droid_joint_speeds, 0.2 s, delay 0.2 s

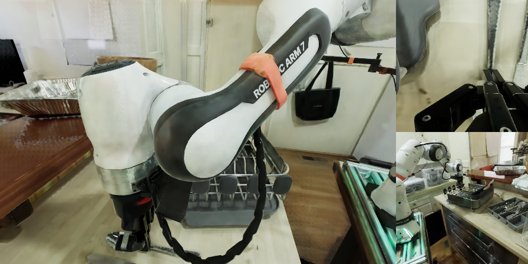R joints 24 48 16 -81 -14 125 26, 577 427 18, -5 -1 -100, -30 95 0, 7. Camera 387 614 397, 36 -82 -44, -91 -41 3

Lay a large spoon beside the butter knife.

[0.01, -0.01, 0.00, 0.00, -0.02, -0.06, 0.02, 0.74]
